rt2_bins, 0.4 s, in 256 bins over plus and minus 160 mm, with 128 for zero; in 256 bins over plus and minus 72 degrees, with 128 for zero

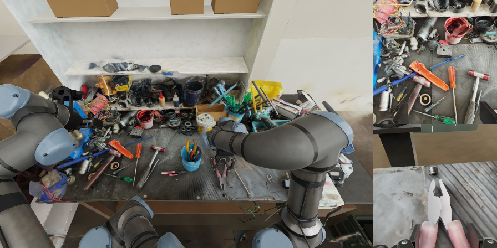R 350 -203 16, -71 7 -70, 9 100 0, 61. L 370 370 421, 47 1 -88, 2 -100 0, 87. Camera -42 -29 923, 65 2 -76, 1 -100 -2

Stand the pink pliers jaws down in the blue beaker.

0 135 127 126 128 125 128 35 128 128 128 128 128 128 0
